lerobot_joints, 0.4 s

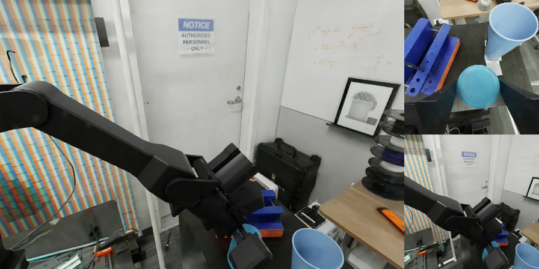R joints -11 102 59 -11 -1 -2, 427 -77 131, 57 -9 -82, -15 -99 0, 59. Camera 214 -290 511, 42 80 -43, 88 -48 -2
{"j1.pos": -10.5, "j2.pos": 102.3, "j3.pos": 59.0, "j4.pos": -11.4, "j5.pos": -0.7, "j6.pos": -1.6, "grip.pos": 69}

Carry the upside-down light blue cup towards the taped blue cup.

{"j1.pos": -9.9, "j2.pos": 104.6, "j3.pos": 55.5, "j4.pos": -5.9, "j5.pos": -0.3, "j6.pos": -1.0, "grip.pos": 62}
